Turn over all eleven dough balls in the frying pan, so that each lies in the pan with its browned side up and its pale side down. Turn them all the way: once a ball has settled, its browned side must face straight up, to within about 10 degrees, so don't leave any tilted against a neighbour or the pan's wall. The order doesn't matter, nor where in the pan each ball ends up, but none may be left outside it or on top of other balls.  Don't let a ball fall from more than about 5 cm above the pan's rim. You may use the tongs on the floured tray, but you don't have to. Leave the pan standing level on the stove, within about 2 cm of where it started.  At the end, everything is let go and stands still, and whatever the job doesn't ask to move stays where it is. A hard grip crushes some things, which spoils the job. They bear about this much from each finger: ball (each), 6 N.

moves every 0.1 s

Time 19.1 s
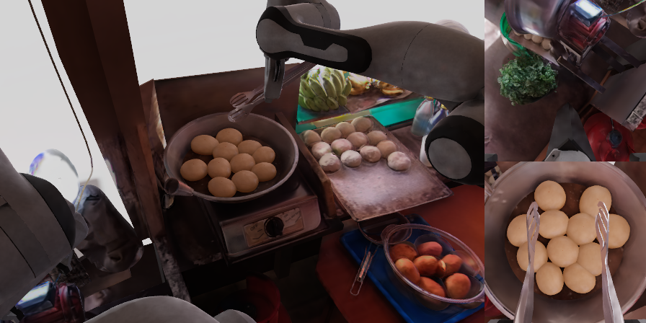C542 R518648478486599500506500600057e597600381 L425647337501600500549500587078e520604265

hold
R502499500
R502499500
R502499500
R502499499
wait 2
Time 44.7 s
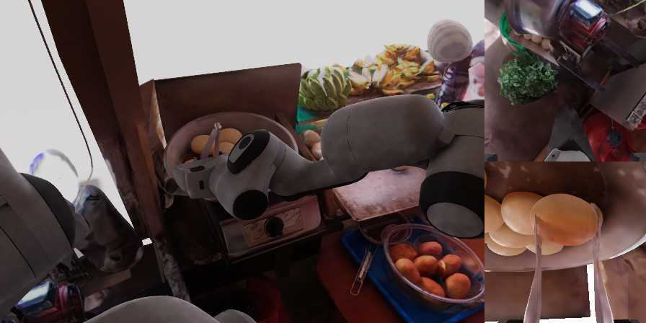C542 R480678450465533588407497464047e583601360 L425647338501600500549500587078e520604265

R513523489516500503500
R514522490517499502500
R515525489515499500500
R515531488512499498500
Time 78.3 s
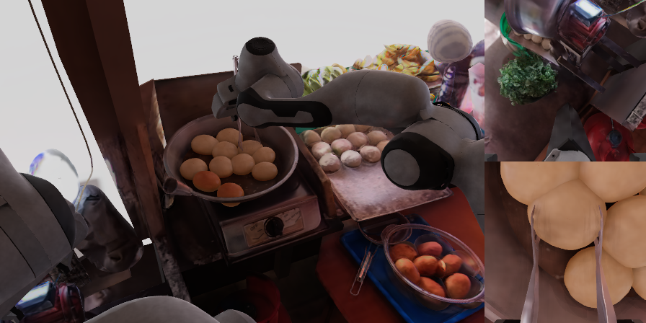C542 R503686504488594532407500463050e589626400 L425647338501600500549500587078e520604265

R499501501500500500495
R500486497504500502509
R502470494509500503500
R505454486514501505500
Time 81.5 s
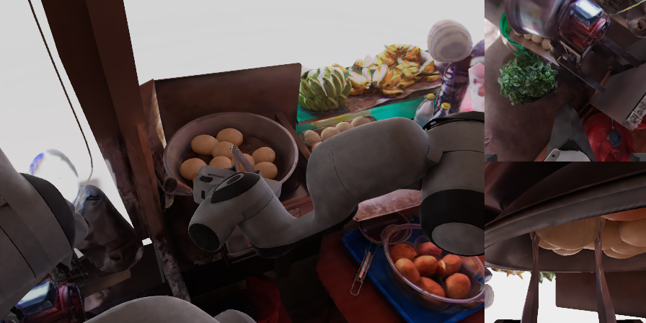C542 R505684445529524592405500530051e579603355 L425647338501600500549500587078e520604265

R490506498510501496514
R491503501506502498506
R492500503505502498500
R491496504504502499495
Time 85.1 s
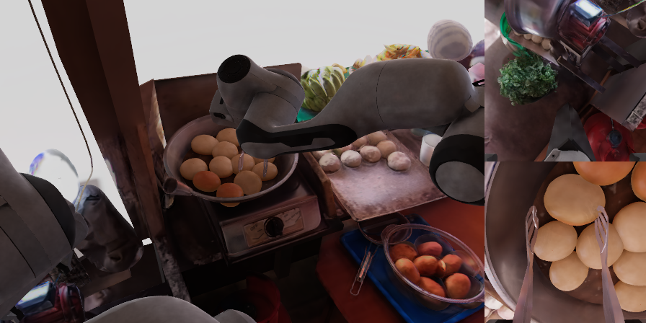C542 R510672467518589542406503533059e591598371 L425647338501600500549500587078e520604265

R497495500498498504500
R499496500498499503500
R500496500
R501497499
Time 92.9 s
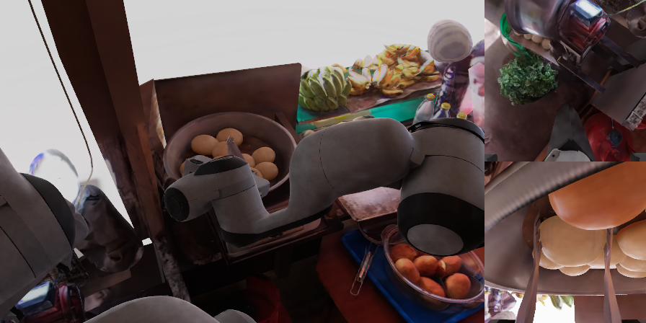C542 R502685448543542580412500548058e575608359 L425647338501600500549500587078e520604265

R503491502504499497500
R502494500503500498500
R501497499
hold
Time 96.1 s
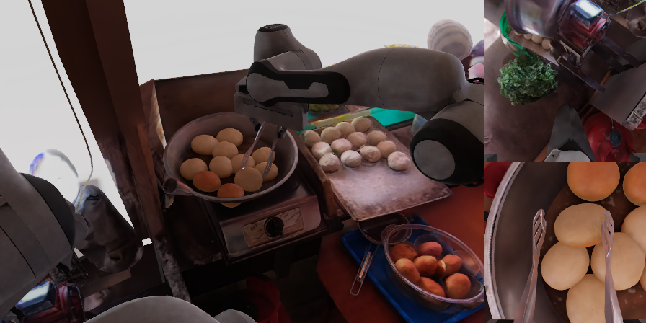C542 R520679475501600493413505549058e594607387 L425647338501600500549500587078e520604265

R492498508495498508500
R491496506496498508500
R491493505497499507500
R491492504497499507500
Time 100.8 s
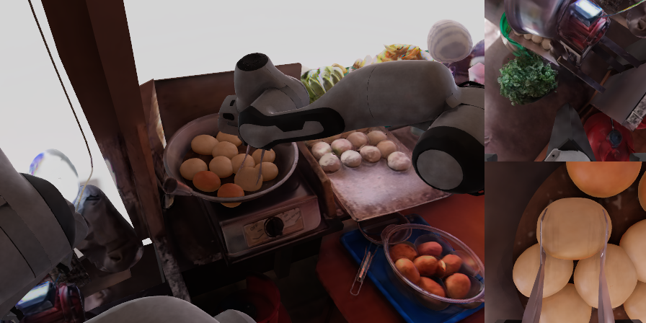C542 R512687471506598518405501531050e591604381 L425647338501600500549500587078e520604265

R502497499500500500495
R501499499500500500495
R500500500500500500509
hold
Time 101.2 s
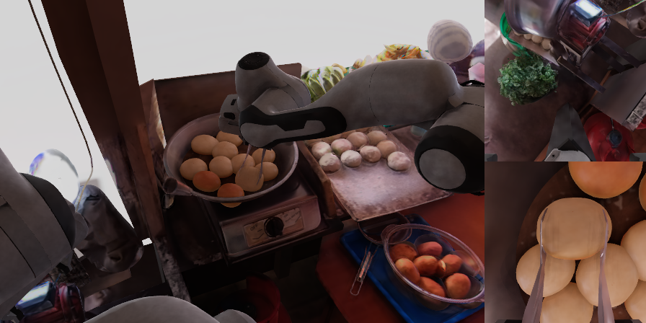C542 R512686471506598518405500531049e591604380 L425647338501600500549500587078e520604265

hold
hold
R497485496505500498500
R496470493511500496500
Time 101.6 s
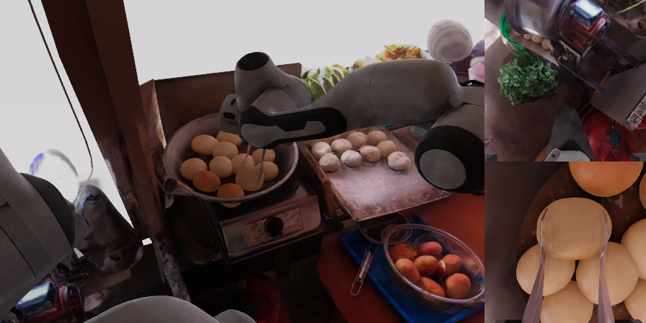C542 R512685471508598521405501531050e592603379 L425647338501600500549500587078e520604265

R494453485518501494500
R493441478522501493500
R495444472522505492500
R499451469522508492500
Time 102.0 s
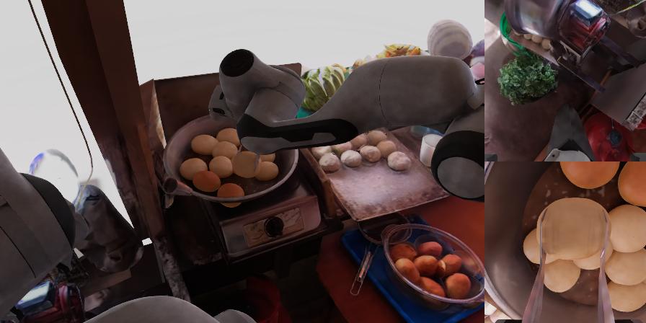C542 R509668466515589543406500533050e592598371 L425647338501600500549500587078e520604265

R501474469520512491500
R501493471520514490500
R498517475520512489500
R495532479521509488500
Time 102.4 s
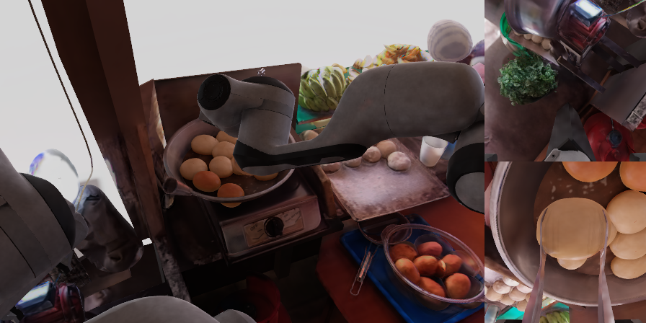C542 R508665457528575559410499544050e591595364 L425647338501600500549500587078e520604265

R495531487515505490500
R493535489516503490500
R492536491518502488500
R494527494515502490500
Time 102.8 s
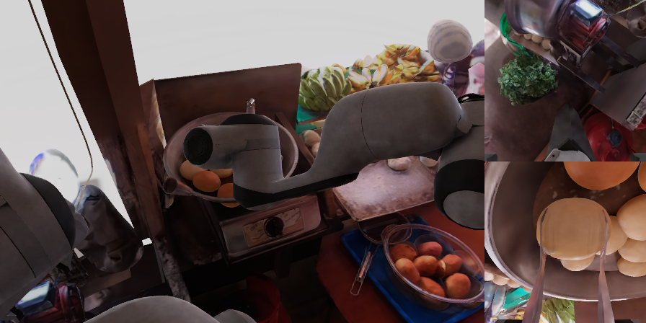C542 R507675452536561571411499546050e586599361 L425647338501600500549500587078e520604265

R492527491515502490500
R491525491516502490500
R492520493515502491500
R493517495513502492500
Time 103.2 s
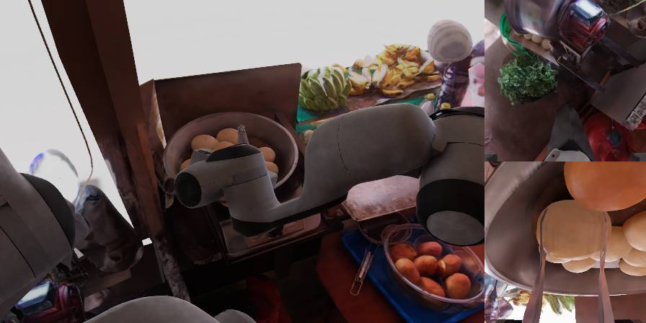C542 R505682448540547578411500546050e580603359 L425647338501600500549500587078e520604265

R495510499508502494514
R496504503505502496508
R497499505503502497500
R497498506503502498495
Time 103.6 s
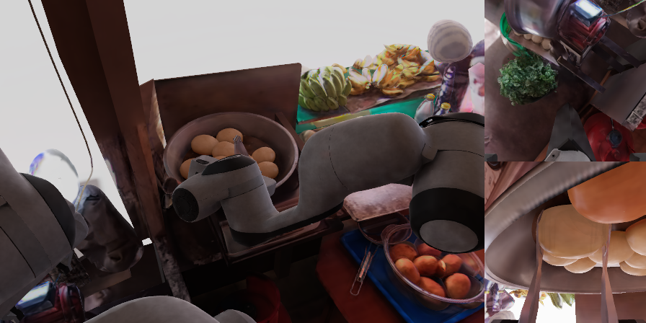C542 R505684447541543580411500546058e577605358 L425647338501600500549500587078e520604265

R496499505502502498500
R496500504502502498495
R495501503
R496503502
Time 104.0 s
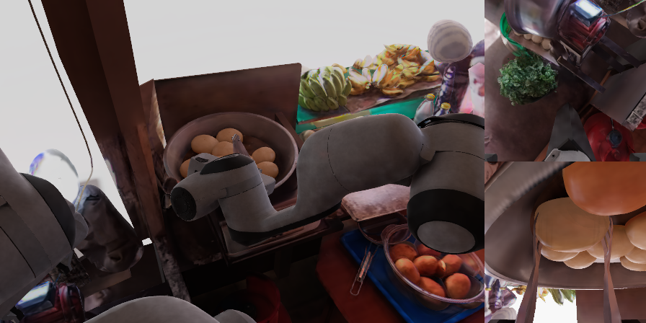C542 R504683448543541580412500547058e577605358 L425647338501600500549500587078e520604265

R497503501
R498502501
hold
hold
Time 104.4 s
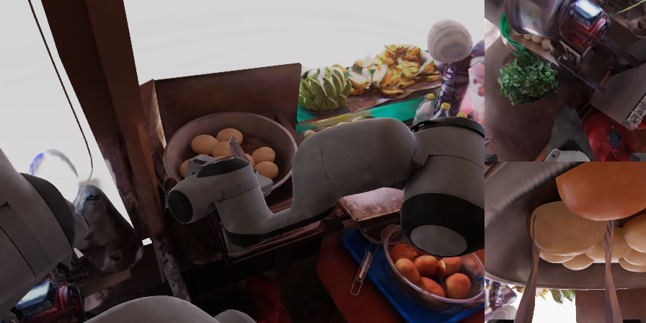C542 R503684448544540581412500548058e575607358 L425647338501600500549500587078e520604265

R504483503494500503500
R506468507489500506500
R510453512482500509500
R513444515476500513500
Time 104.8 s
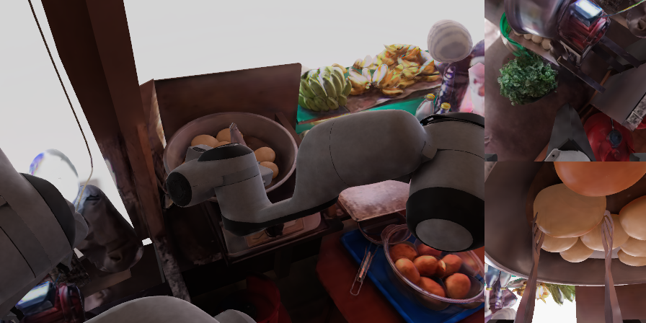C542 R504677451543547577413501548058e578604359 L425647338501600500549500587078e520604265

R516447519473499515500
R517456519472499516500
R516475518473498517500
R514491517473498517500
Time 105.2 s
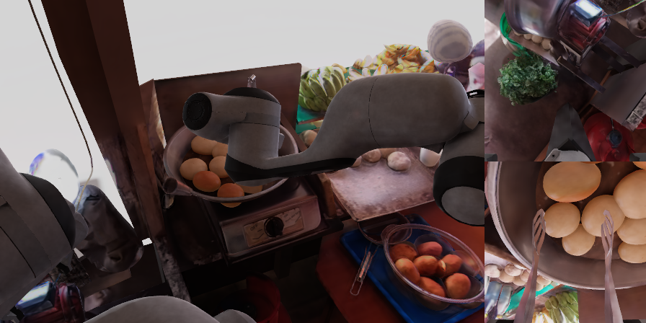C542 R509663458536570561413502549058e588598363 L425647338501600500549500587078e520604265

R512502517474498516500
R511506517474498516500
R509506517475498516500
R508505518475499516500
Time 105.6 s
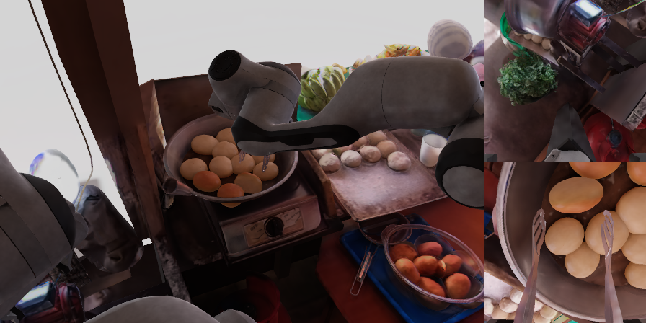C542 R513665464525588540413503548058e592597369 L425647338501600500549500587078e520604265

R507505519476499517500
R506507520476499517500
R505511521476499516500
R505515520476500515500
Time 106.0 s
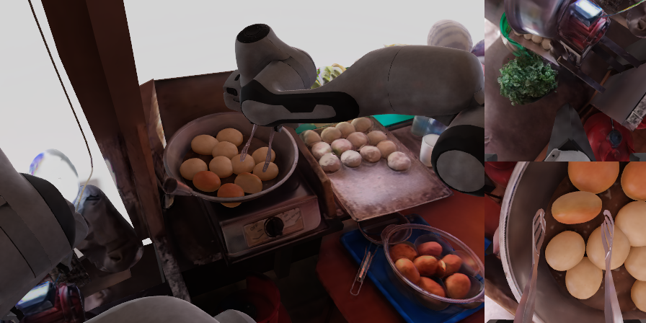C542 R517668470512598518412502548058e594599376 L425647338501600500549500587078e520604265

R503517518478500514500
R500517515481500513500
R498515512484500511500
R497511508487500510500
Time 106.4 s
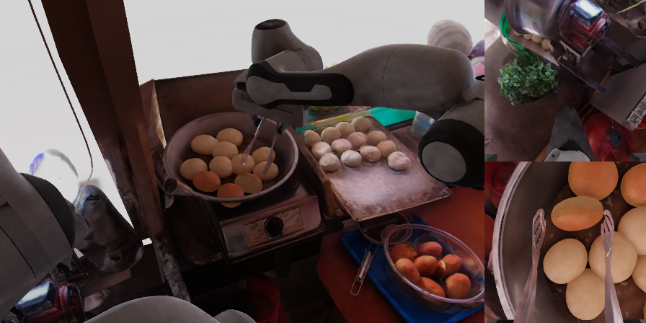C542 R519674474503600499412503548058e594603383 L425647338501600500549500587078e520604265

R496507506490500508500
R496504504492500508500
R497502503493500507500
R498502503493500507500
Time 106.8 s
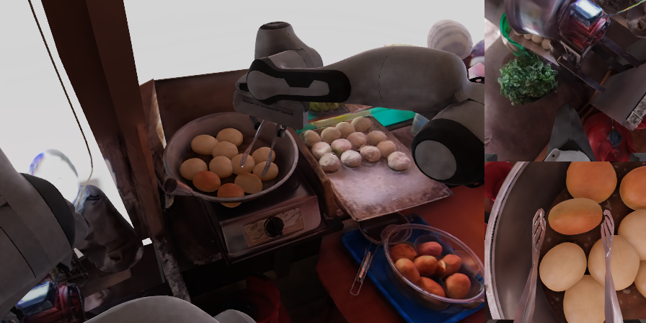C542 R519678475499600493412503547058e594606386 L425647338501600500549500587078e520604265

R499503504493500507500
R499502504493500507500
R498500504495500506500
R497497503496500505500
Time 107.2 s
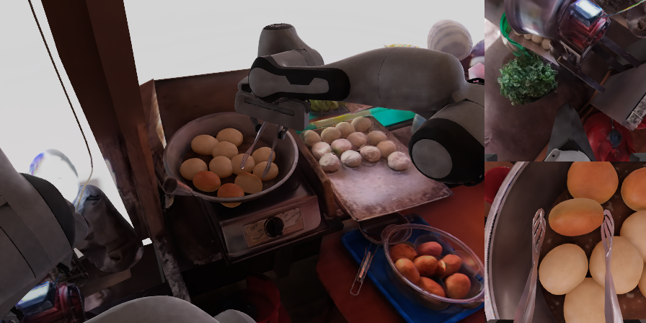C542 R520680476497599488412503547058e594608388 L425647338501600500549500587078e520604265

R496495501497501505500
R496494500497501505500
R497494500498501505500
R499495501498500503500
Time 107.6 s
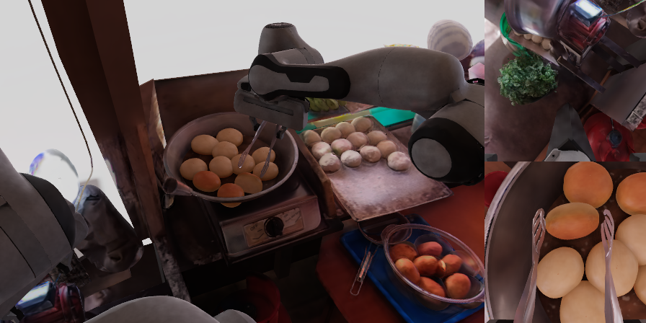C542 R519679476494599487412501547058e594608389 L425647338501600500549500587078e520604265

R501496501
R501498500
hold
hold
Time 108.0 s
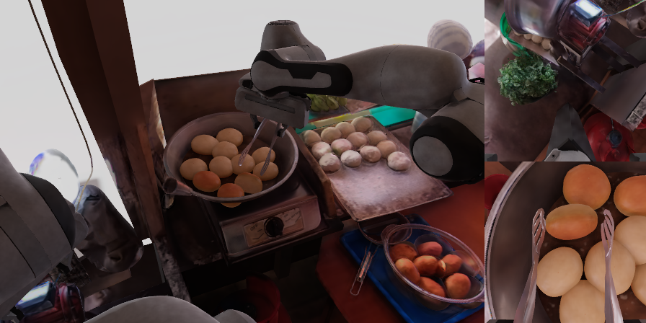C542 R519678477493599486412500547058e595608390 L425647338501600500549500587078e520604265

hold
hold
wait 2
R496501501501495500500
R492500503501490500500
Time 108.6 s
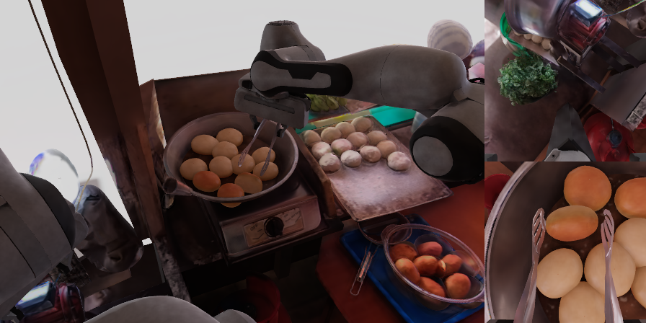C542 R519678476493599485411500545058e595608390 L425647338501600500549500587078e520604265

R488500504501486500500
R486500506501485499500
R488511504502489499500
R492520502502494498500
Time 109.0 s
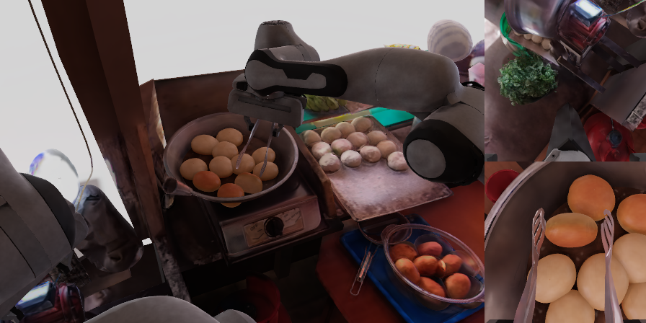C542 R515679476493598483406499533058e593611391 L425647338501600500549500587078e520604265

R496520501503497497500
R498520501503498498500
R498517500504499498500
R499516499504499498500
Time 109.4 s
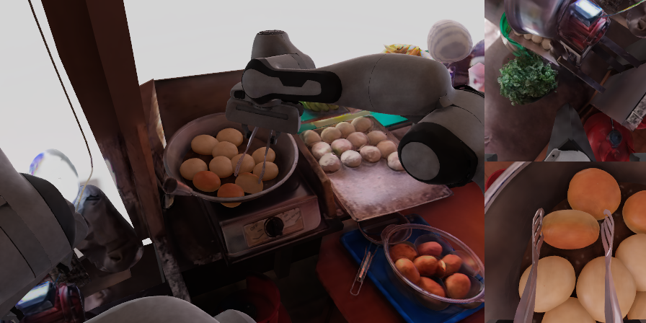C542 R514685475494598482405500532058e592613392 L425647338501600500549500587078e520604265

R500515498504499498500
R501511499504499498500
R501510499505499498500
R501510499505499498500
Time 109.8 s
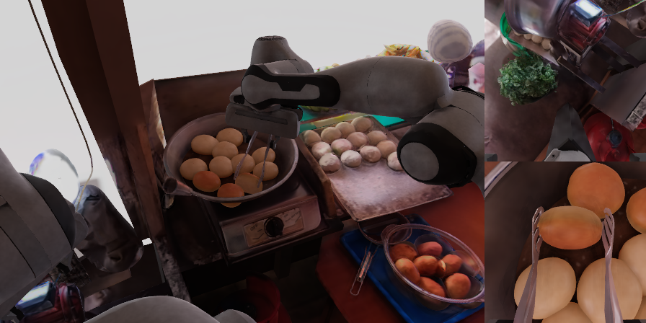C542 R514688475494598482405500532058e592614393 L425647338501600500549500587078e520604265

R500511498505499498500
R501510498504499498500
R501508498504499498500
R501506499504499498500
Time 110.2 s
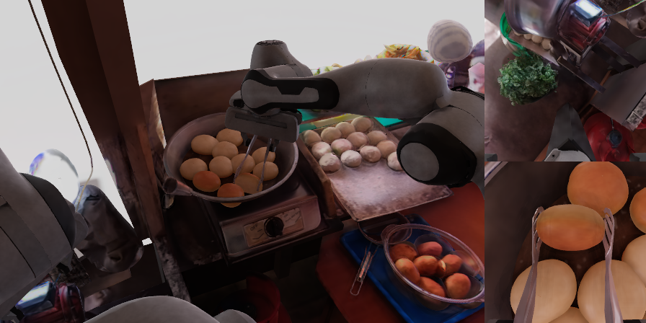C542 R513691474494598482405500532058e592614392 L425647338501600500549500587078e520604265

R501505500504499498500
R501503500504499498500
R501503501505499498500
R501503501505499498500
R501503501504499498495
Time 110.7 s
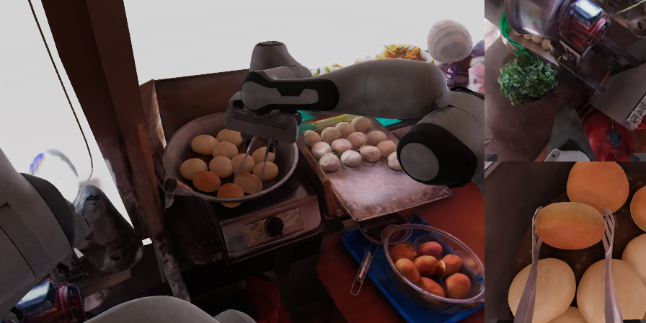C542 R513691474494598483405499532058e592614392 L425647338501600500549500587078e520604265

R502502499503499498495
R502500499502500498495
R502498499502500499495
R502497499501501499495
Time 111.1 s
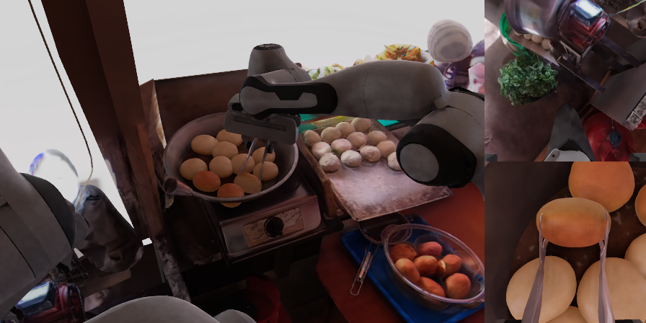C542 R513692474495599485405500530050e591614392 L425647338501600500549500587078e520604265

R502497499501501500495
R502497499500501500495
R502497499500501500495
R502498499500501499509
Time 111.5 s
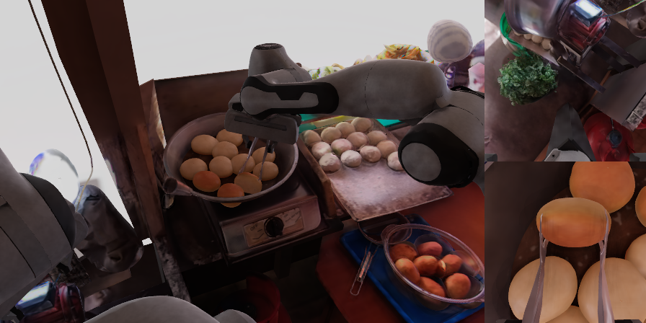C542 R513692474495599486405500531049e591613392 L425647338501600500549500587078e520604265

hold
hold
hold
hold
R499484497505500498500
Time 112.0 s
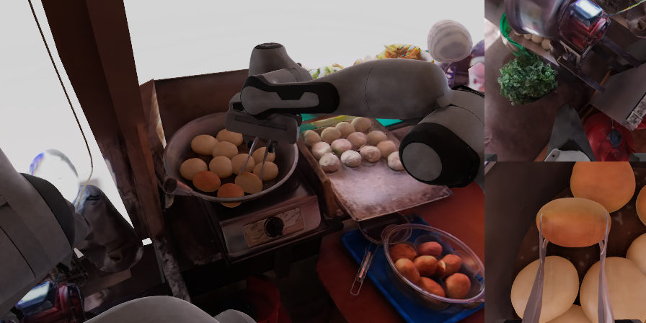C542 R514691474496599487405500531050e592612391 L425647338501600500549500587078e520604265

R497467494510500496500
R495447490517500495500
R494434486522500494500
R496437493524502493500
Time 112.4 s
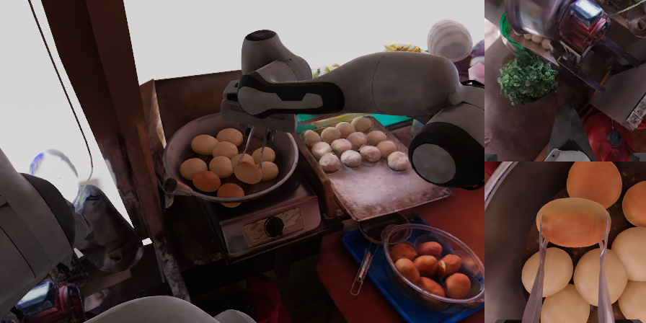C542 R512677473502600504405501532050e592606385 L425647338501600500549500587078e520604265

R499445502525503492500
R501466518524504492500
R501483531524505491500
R499496540523506491500
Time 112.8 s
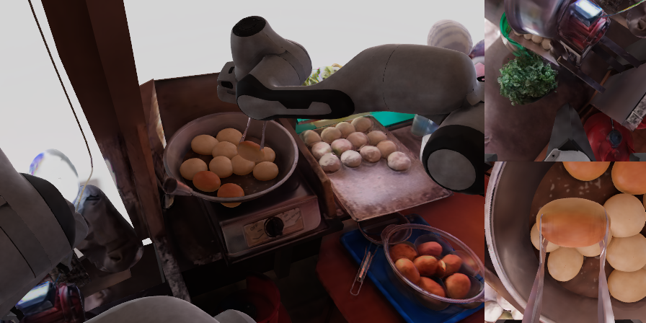C542 R513663477512595530407501536050e592601378 L425647338501600500549500587078e520604265

R496501543523507490500
R491502546524507490500
R486502547524506490500
R483507544525506489500
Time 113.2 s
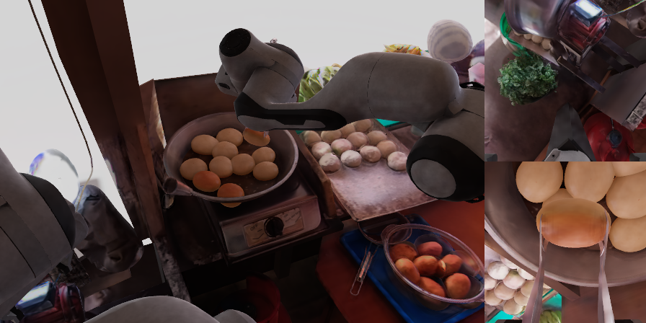C542 R515662488525583550410501544050e587605378 L425647338501600500549500587078e520604265

R481511541525505488500
R479525527525504488500
R478537515525502487500
R481533507518501491500
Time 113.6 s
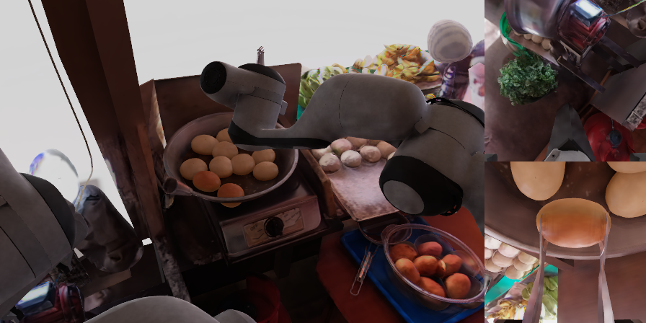C542 R512668494537565567412500548050e579613379 L425647338501600500549500587078e520604265

R482535498517500491500
R485535494518499490500
R489527495515499492500
R490529492515499491500
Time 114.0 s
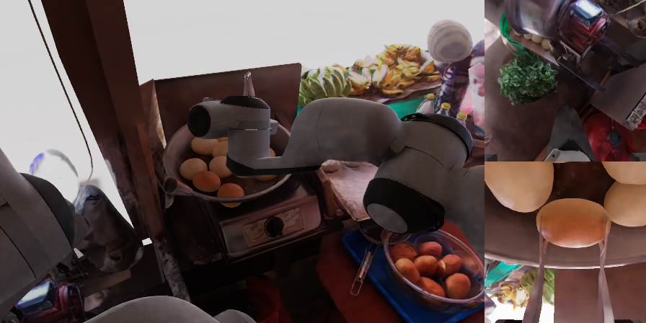C542 R508677491542549576412500548050e573619376 L425647338501600500549500587078e520604265

R490529491516499490500
R492525493515500491500
R493523494513500492500
R495515498508501494514
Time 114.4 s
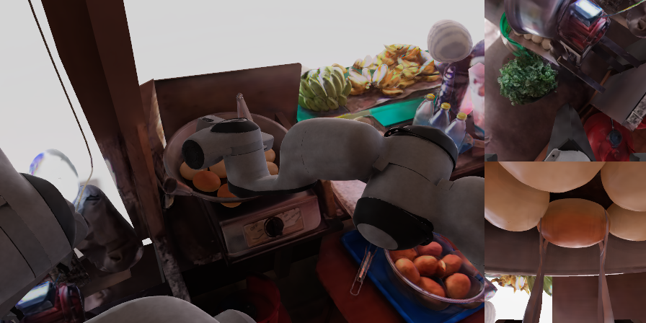C542 R506684488544536582412500547054e568623372 L425647338501600500549500587078e520604265

R497508501505501496506
R499503503503501497500
R499501504502501498495
R498502503
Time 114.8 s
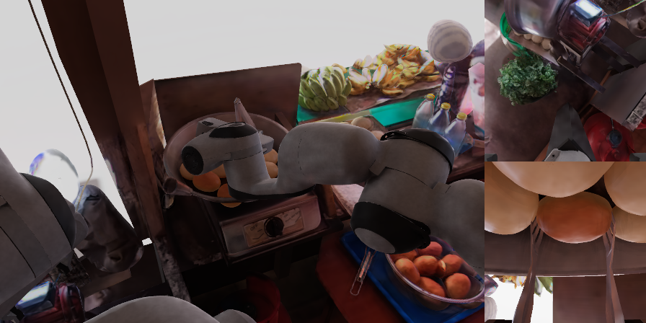C542 R506684489544534583412500547058e567625372 L425647338501600500549500587078e520604265

R497503502502501498495
R497503501
R496504501
R496504501
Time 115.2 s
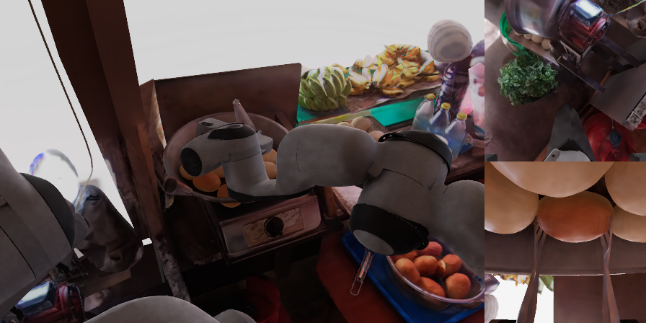C542 R506685489545532583412501548056e567626372 L425647338501600500549500587078e520604265

R498503502
R499501502
R503483505495500503500
R506466509489500506500
